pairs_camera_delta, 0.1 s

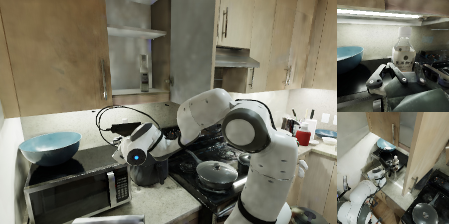R -235 135 977, -35 -9 93, 94 -8 34, 56. Camera 780, 0 -98 -22

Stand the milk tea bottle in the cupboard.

position x=+21 y=-69 z=-22 rotation rx=+0.3 ry=+3.0 rz=+0.1 grip=-37
